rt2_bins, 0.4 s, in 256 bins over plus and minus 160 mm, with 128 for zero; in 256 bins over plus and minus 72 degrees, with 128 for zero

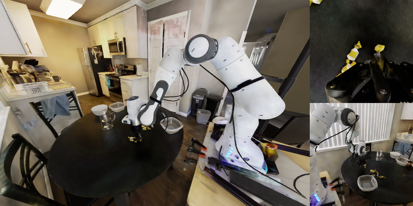R 548 208 18, 0 0 -100, -93 36 0, 13. Camera 137 582 573, 51 -75 -41, -82 -57 1

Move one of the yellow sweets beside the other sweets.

0 128 128 128 128 128 128 246
